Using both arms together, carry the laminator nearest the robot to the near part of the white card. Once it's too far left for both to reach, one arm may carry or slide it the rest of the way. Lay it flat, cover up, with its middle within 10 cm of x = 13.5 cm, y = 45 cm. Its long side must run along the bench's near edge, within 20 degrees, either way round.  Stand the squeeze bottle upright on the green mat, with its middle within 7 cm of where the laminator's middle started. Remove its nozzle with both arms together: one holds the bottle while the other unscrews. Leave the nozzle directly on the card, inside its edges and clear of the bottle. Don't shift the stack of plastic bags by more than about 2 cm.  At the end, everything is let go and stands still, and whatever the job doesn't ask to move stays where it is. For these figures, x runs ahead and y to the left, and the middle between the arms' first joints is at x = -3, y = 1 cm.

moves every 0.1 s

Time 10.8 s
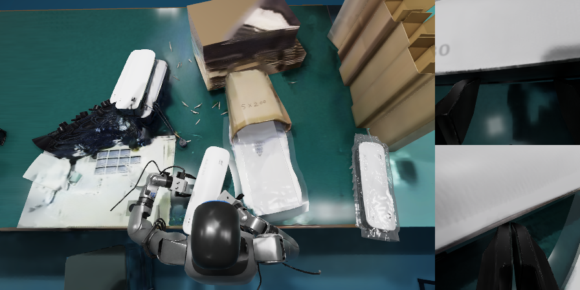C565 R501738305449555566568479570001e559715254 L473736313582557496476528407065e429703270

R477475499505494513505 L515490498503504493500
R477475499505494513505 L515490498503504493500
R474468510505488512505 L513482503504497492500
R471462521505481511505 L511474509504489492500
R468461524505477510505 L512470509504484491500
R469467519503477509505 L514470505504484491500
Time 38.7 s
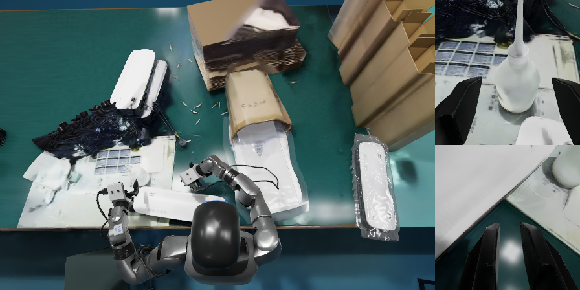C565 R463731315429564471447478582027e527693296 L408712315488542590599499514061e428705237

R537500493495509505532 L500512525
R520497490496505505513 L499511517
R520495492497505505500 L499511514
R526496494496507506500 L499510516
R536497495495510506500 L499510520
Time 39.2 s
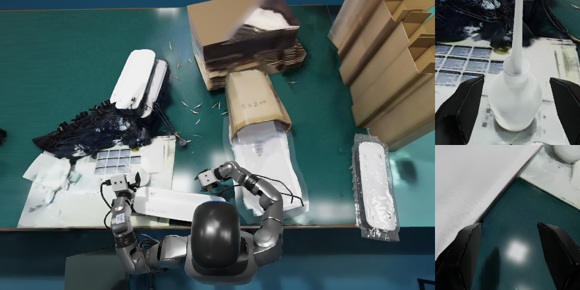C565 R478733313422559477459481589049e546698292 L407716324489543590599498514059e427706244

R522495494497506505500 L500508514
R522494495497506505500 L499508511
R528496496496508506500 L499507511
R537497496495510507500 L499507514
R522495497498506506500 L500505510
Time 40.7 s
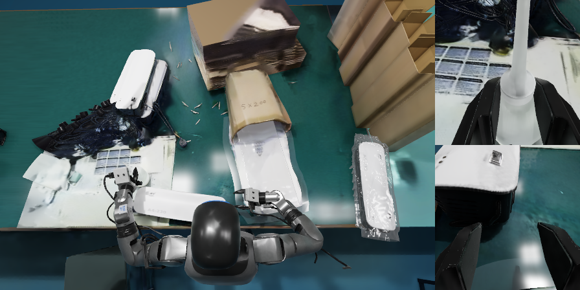C565 R514738297408539505504498600049e574698260 L406719330487545588599499514027e426706250

R505507478499506504500 L501487502
R502507481500504502500 L500486503
R501509481499504501500 L500487502
R500509480498503501500 L500487502
R499508482 L500488502
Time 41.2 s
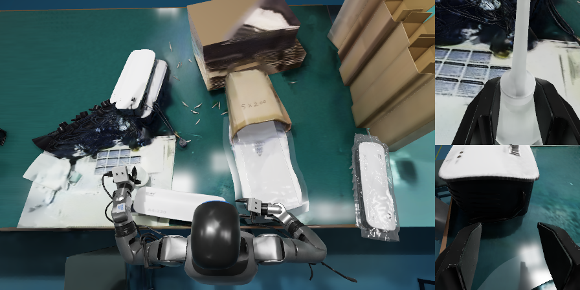C565 R515741290407535512512499599049e575698252 L406716330487546588599499515027e425705251

R498507484498501501500 L501489502
R498507485 L501490502
R499507485498501501500 L501491502
R499507485 L500490502
R499507485497501500500 L500490502
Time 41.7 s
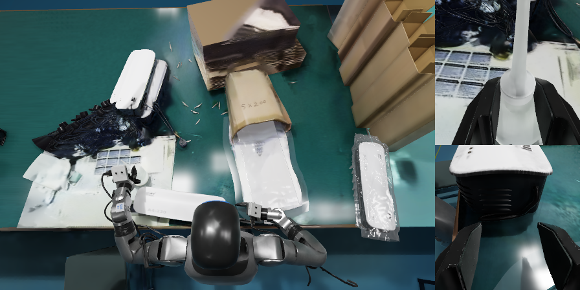C565 R514742287407534514514499599049e575698250 L406715330487546588599499514027e425704251

R499507486 L500490502
R499505488 L500492502
R499504490 L500493501
R499503491 L500493501
R499503491 L500493502
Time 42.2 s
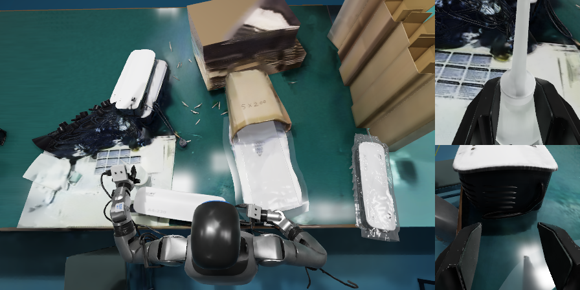C565 R514743286407534514515500599049e575698249 L406714330487546588599499514027e425704251

R500503491 L501494502
R500504491 L501496501
R500502494 L500497501
R500502497 L500498500
R500501498
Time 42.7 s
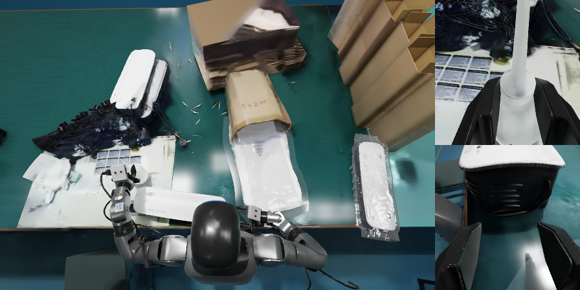C565 R514743284407534514515501599049e575698248 L406713330488544589599499514027e425703252

hold
hold
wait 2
R489506502 L501492505500503500490
R478512504 L502483509500506500490
R477512504 L503478512500508499490
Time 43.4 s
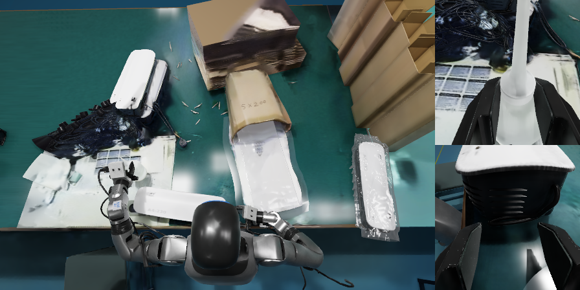C565 R510745284407533513515502599049e573701249 L406708332490542590599500511027e423701253

R483511502 L504482511498508498490
R487504502500500499500 L503483511498508498490
R487497502501500501500 L503483511498508499490
R488493502 L502492507498505499490
R488492502 L500499503
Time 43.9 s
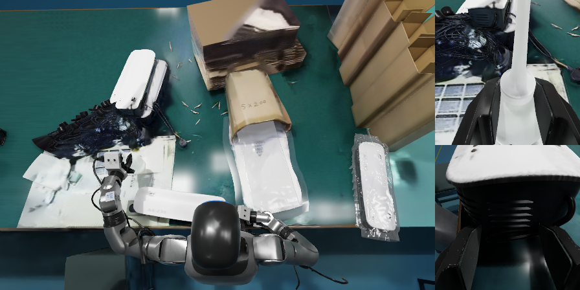C565 R504746285407534513515502599049e571704250 L408699338501543590600500499027e421692258

R488492502501500502500 L500503500
R487491503
R484489505502499503500
R482486506503498504500
R481484507503498505500
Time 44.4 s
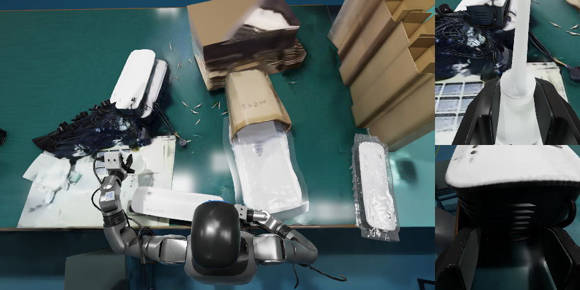C565 R501746285408536513514502599049e570705251 L408699338502543590600499499027e421692258

R480481508503497506500
R479482510503497506500
R478482511503497507500
R477483512502496507500
R477486514502495506500
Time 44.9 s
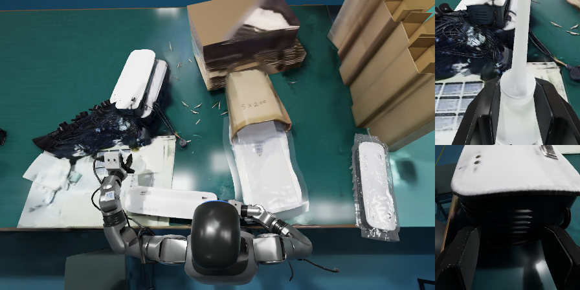C565 R495743289407535510511500599049e568708255 L408700338501544590600499499027e421692259

R475487517501495505500
R473489518501494504500
R472490519499494503500
R472491519498494503500
R473492517497495502500
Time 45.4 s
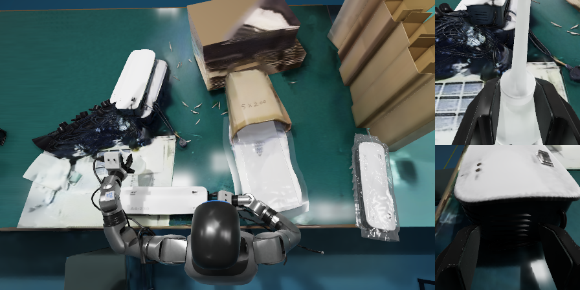C565 R486741296406533502502501600049e561712266 L408700338502544590600499499027e421692259

R500500500500500500500
R500500500
R505497497
R495493504503499502500
R497495503
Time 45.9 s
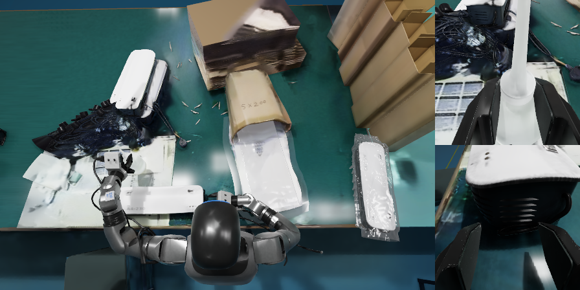C565 R486743296406534501502503600049e560712266 L408700338502544590600499499027e421692259

R497495503
R497496503
R497495503
R498496503
R499498502
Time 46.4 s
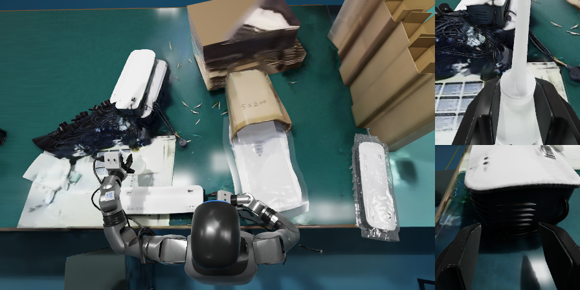C565 R485742296406533501502502600049e560712266 L408700338502544590600499499027e421692259

R500498501
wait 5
R501509505501498499500
R502517510501496498500
R497518509501497498500
R493513502
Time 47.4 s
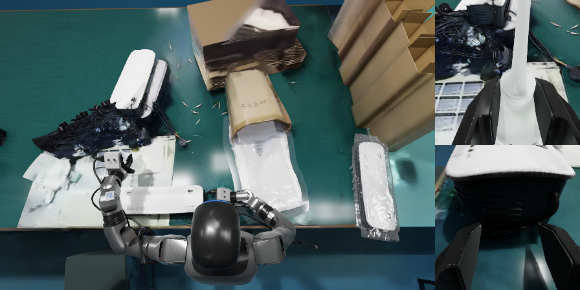C565 R484745300406533499499499600049e557713269 L408700338502544590600499499027e421692259

R489505498
R488499498500499500500
R488496498499499501500
R488495497
R488494497
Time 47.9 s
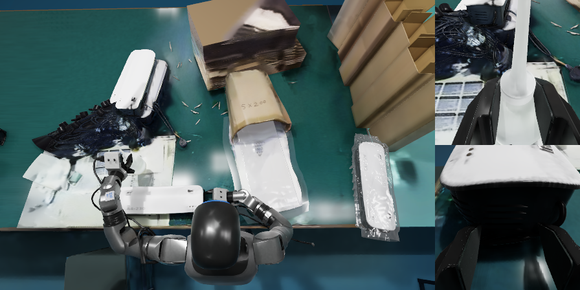C565 R481745300406534498498499600050e555714270 L408700338502544590600499499027e421692259

R485492497499499501500
R482489497499498503500
R480487497499498504500
R479484497499498505500
R478482497499498505500
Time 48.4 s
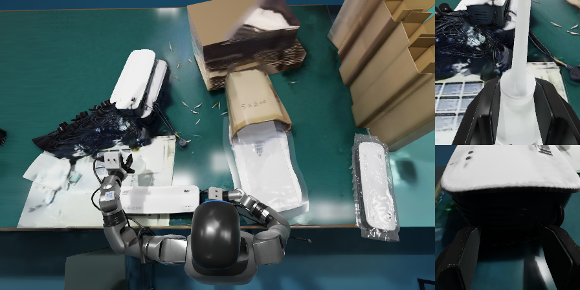C565 R477744300407536497498501600050e552714272 L408700338502544590600499499027e421692259

R477482498499498505500
R476482498499498505500
R475485499498498505500
R474487499498498504500
R476487500498498504500
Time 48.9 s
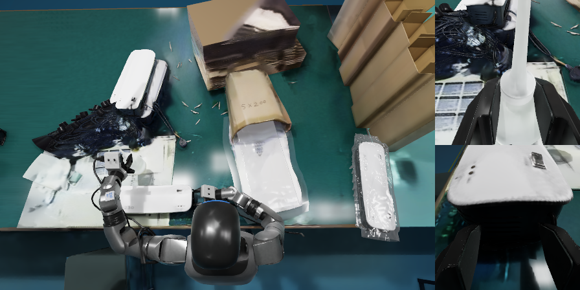C565 R469740300406535496497503600050e547714275 L408700338502544590600499499027e421692259

R478489499498498503500
R479490498497498503500
R479490498498499503500
R480490498498499502500
R480489498498499502500
